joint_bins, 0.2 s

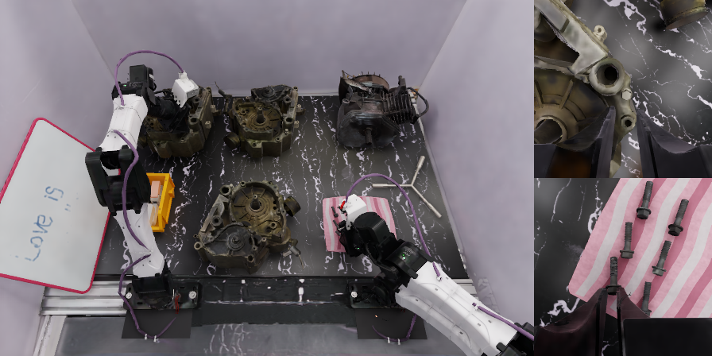R joints 39 26 13 -33 7 8, 153 -205 44, 63 33 -70, 47 -88 1, 10. L joints 5 120 113 -58 34 52, 485 279 152, 40 -54 -74, -80 -60 0, 20. Camera -183 18 949, 51 0 -86, 0 -100 0

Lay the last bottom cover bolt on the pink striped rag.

128 127 128 128 128 128 0 128 128 128 128 128 128 57
